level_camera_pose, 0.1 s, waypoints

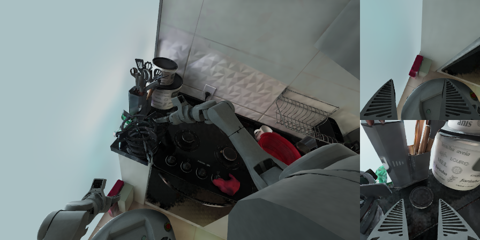R 34 596 601, -52 71 48, 69 1 73, 80. L -187 844 236, -2 90 43, 100 0 5, 119. Base. Head -26 48. Camera 662, 16 69 70, 98 -22 0
R508649400448571548569501573080 L453711309498590543600500505119 B500500500 E500500

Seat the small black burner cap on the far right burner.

R508649401448571548569501573080 L453711309498591542600500505119 E500499
